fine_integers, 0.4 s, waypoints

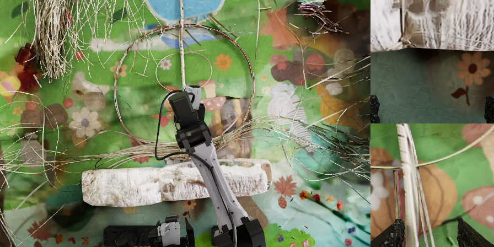R 508 -23 36, 42 -1 -91, -6 -100 -2, 49. L 95 37 95, 34 5 -94, 10 -99 -1, 94. Camera 447 -6 722, -1 0 -100, 0 -100 0
50812,-2254,3552,-30653,1052,-6700,4899,9516,3659,9484,-30601,-1560,-5350,9400

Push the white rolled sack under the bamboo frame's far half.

50589,-1873,1521,-30926,999,-6461,4977,9516,3662,9483,-30594,-1559,-5352,9400
